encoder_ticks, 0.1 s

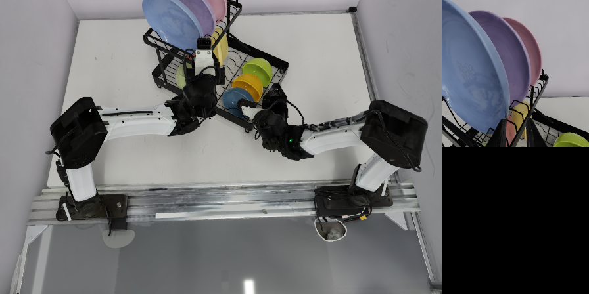R joints 64 93 37 33 73 -79, 292 -169 187, 98 -17 -12, -15 -18 -97, 30. L joints -63 108 71 39 -61 2, 355 33 298, 100 -4 2, -4 -100 -2, 22. Camera -240 3 1009, 40 0 -92, -4 -100 -2
2776,3105,2470,2421,2879,1151,30,1333,3276,2851,2489,1356,2066,22

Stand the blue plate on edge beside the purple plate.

2776,3105,2470,2421,2879,1151,30,1301,3207,2850,2457,1323,2071,22
